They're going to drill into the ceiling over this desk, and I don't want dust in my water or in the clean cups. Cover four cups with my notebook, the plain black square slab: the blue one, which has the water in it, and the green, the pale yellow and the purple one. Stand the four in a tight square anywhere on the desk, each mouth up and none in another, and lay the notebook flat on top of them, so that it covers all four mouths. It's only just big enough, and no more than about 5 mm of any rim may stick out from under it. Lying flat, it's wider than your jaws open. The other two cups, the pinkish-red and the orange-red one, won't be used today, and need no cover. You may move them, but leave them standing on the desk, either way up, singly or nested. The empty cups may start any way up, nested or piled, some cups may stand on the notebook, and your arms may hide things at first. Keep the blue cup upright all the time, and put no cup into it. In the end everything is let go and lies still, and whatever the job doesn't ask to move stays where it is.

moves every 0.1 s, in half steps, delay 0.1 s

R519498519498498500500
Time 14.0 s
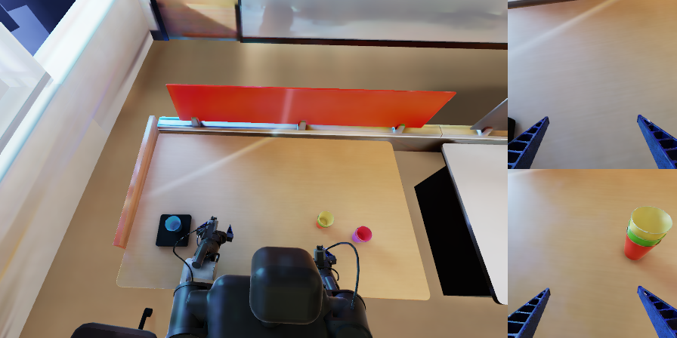C563 R565800296492558581600500509104e578736180 L459800329517557580598502478104e439757209

R541494537494498498500
R573486569492496497500
R588482588490494497500
R601480597490494495500
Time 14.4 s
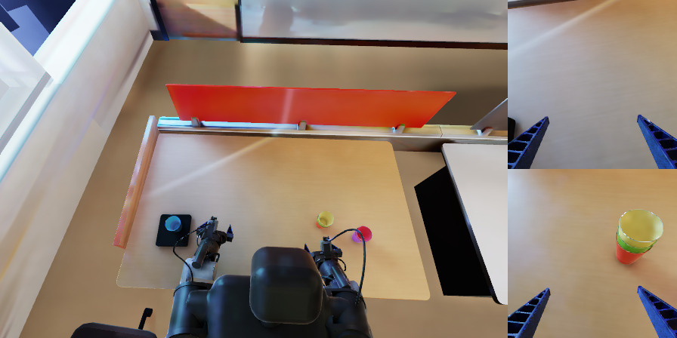C563 R577799307490564576599502512104e591740191 L459800329517557580598502478104e439757209

R597482594490494495500
R573486569494496494500
R549490545496498496500
R521498519
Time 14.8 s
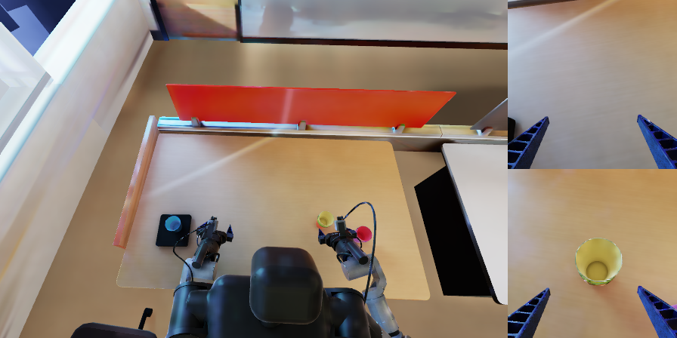C563 R591797321489569571599501515104e609741208 L459800329517557580598502478104e439757209

R511496509
hold
hold
R497510512
R496520524
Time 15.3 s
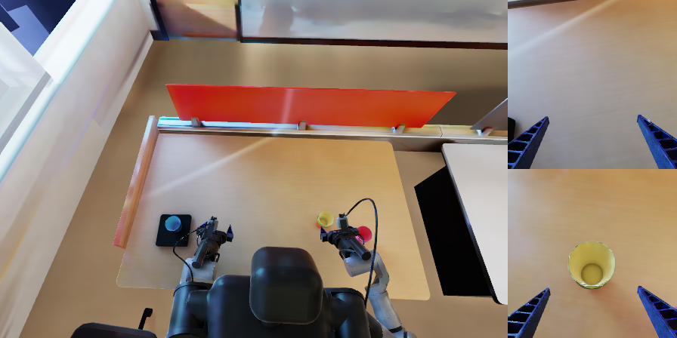C563 R592797323489569571599500515104e610742212 L459800329517557580598502478104e439757209

R491534539
R489542549
R489542545
R493536539
